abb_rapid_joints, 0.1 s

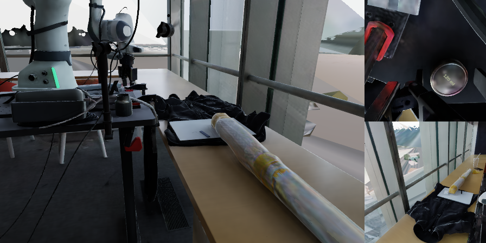R joints 36 20 -1 -158 -26 179 32, 272 239 121, -1 0 -100, -49 87 1, 68. Camera 243 -1041 357, 23 92 -32, 97 -24 1
MoveAbsJ [35.7,19.5,-0.6,-158.3,-25.9,179.1,31.6], vmax, fine, tool0;
g_MoveTo 67.6;

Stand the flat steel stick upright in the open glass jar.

MoveAbsJ [34.9,18.7,0.2,-158.5,-25.7,178.5,31.3], vmax, fine, tool0;
g_MoveTo 67.7;
